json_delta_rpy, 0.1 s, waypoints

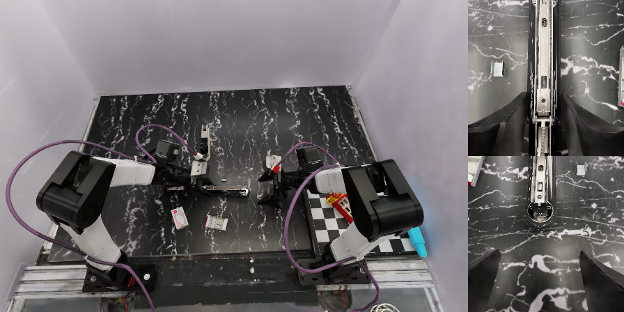R 250 -117 43, 8 92 -38, 100 -10 -2, 78. L 265 50 35, -7 -89 -46, -100 8 0, 34. Camera -129 -37 835, 55 0 -84, -3 -100 -2

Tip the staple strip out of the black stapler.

{"right": {"position": {"x": 3.0, "y": 51.2, "z": -12.6}, "rotation": {"roll": -0.1, "pitch": 0.0, "yaw": -0.3}, "grip": 0.85}, "left": {"position": {"x": -0.5, "y": 0.7, "z": -16.7}, "rotation": {"roll": 0.3, "pitch": 0.9, "yaw": 0.0}, "grip": 0.00}}
